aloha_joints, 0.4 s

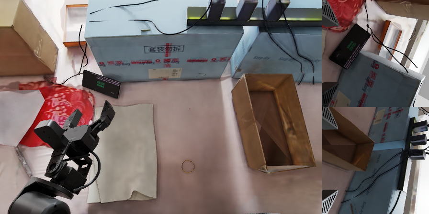R joints 25 -21 -75 -154 1 75 96, 266 -448 276, 75 31 -58, 38 -93 -1, 108. L joints 29 11 14 -146 47 46 19, 422 237 118, 88 -8 -46, 9 -94 34, 103. Camera 156 38 762, 36 -2 -93, -5 -100 0
[0.514, 0.187, 0.244, -2.547, 0.827, 0.797, 0.336, 0.95, 0.442, -0.358, -1.317, -2.689, 0.011, 1.303, 1.674, 1.00]

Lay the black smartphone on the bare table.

[0.239, 0.114, 0.343, -2.394, 1.284, 0.996, 0.761, 0.87, 0.442, -0.358, -1.317, -2.689, 0.011, 1.303, 1.674, 1.00]
